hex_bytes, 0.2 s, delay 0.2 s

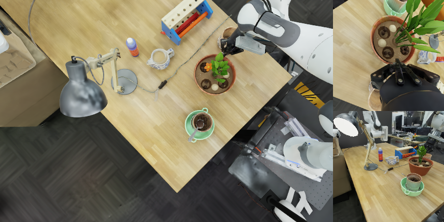R 275 913 356, -37 87 -33, -93 -33 16, 0. Camera 1051, 0 100 9, 100 0 0

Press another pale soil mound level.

93978A8417846C1722FFF
